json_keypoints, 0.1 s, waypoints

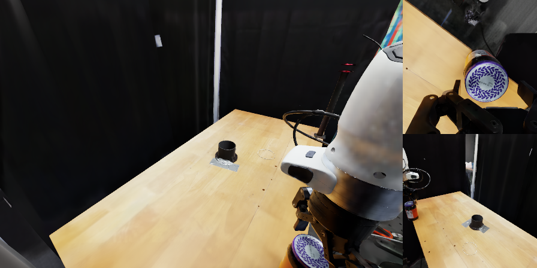R 302 410 129, -1 0 -100, -64 77 1, 84. Camera 359 656 478, 56 -66 -50, -77 -64 -1
{"arm": {"points": [303.3, 409.6, 249.1, 335.3, 370.1, 128.7, 268.9, 449.6, 129.5]}}

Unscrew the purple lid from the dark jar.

{"arm": {"points": [302.2, 406.4, 244.4, 334.7, 366.5, 124.3, 268.4, 446.2, 124.6]}}
